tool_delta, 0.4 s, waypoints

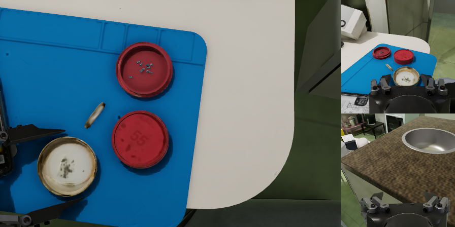R 632 479 117, -30 59 75, 93 0 38, 90. L -106 702 41, 83 50 26, 30 0 -95, 68. Camera 715, -1 99 13, 100 1 0

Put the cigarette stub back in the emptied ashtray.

L519491498517490487462
